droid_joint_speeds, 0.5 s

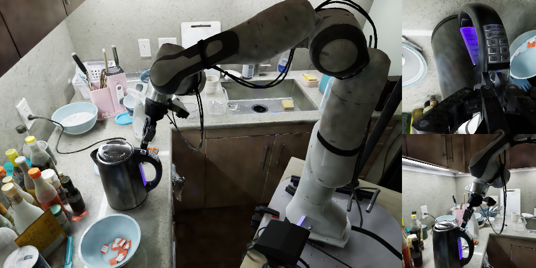R joints 11 -1 1 -125 35 134 -50, 556 196 395, 13 44 -89, -67 70 25, 12. Camera 51 690 984, 39 -68 -62, -87 -49 0

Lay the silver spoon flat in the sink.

[-0.09, 0.45, -0.07, 0.66, -0.35, -0.64, 0.13, 0.57]
